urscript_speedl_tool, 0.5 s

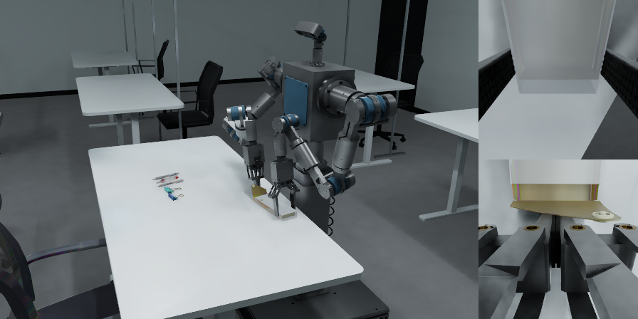R 82 835 1859, 11 98 -18, -85 0 -52, 0. L 185 841 1689, 9 99 -14, 86 -1 52, 73. Camera 861, 0 34 94, 100 0 0

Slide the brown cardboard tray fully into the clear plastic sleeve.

speedl(in_tool([0.012, 0.000, 0.003, 0.00, 0.02, 0.00]), a=5) # right
rq_move(255) # right
speedl(in_tool([0.000, 0.000, 0.000, 0.00, 0.00, 0.00]), a=5) # left
rq_move(78) # left
